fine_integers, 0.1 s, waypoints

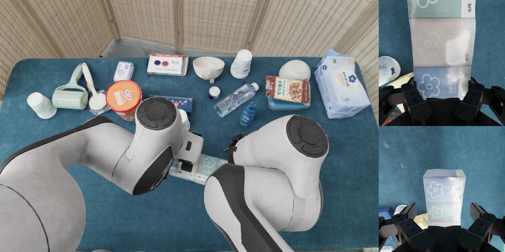R 314 -77 191, 4 24 -97, -99 16 0, 85. L 336 78 130, 0 0 -100, -98 18 0, 65. Camera 159 8 857, 37 3 -93, 10 -99 1
31365,-7710,19085,-19077,22462,2322,8494,33611,7831,12999,20123,-24113,-7,6544

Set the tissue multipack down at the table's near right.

31350,-7633,19180,-19064,22459,2383,8494,33746,7427,13254,20301,-23900,-41,2553
